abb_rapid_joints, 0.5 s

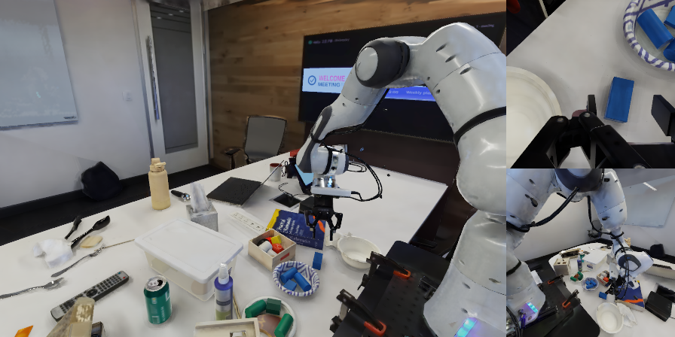R joints -26 44 -6 -112 20 122 7, 400 -190 104, -33 47 -82, 82 57 0, 58. Camera 86 558 647, 63 -70 -34, -74 -67 3
MoveAbsJ [-26.0,43.7,-5.7,-112.2,20.4,122.1,7.0], vmax, fine, tool0;
g_MoveTo 58.3;

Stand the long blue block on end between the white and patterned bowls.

MoveAbsJ [-27.5,47.7,-5.0,-107.7,22.2,118.5,8.5], vmax, fine, tool0;
